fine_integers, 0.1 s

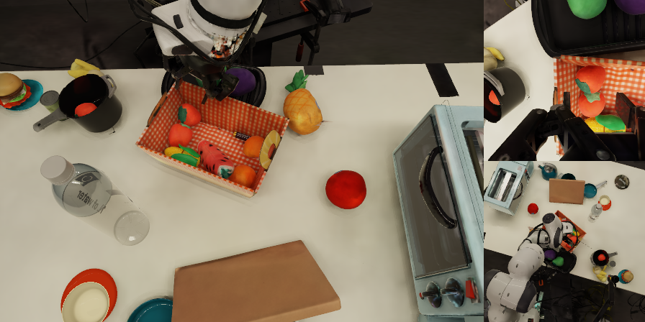R 392 -310 141, -26 -26 -93, 66 66 -37, 55. Camera 806 -366 631, -42 16 -89, 38 92 -2
39181,-31009,14096,-11270,-27327,5206,5537

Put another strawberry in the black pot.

39642,-31472,13967,-11267,-27323,5282,5577
